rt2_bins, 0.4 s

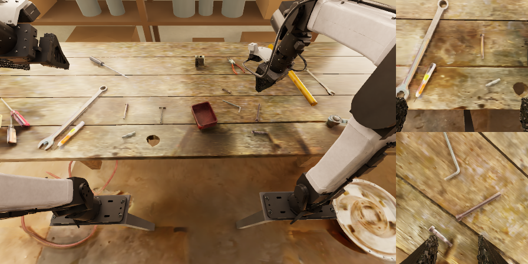R 354 -232 152, 11 14 -98, 62 -79 -4, 35. L 274 351 300, 45 -1 -89, 0 -100 1, 94. Camera -83 1 556, 54 -2 -84, -2 -100 1

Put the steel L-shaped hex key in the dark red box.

0 150 160 75 111 145 170 161 128 128 128 128 128 128 0
